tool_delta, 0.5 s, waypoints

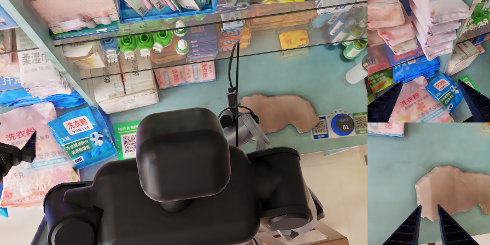R 193 1531 272, 12 92 38, 97 -20 17, 31. L -457 1232 190, 21 56 80, 97 -2 -24, 103. Camera 1628, 0 99 17, 100 0 0

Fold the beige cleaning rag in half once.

R476471552499498500499
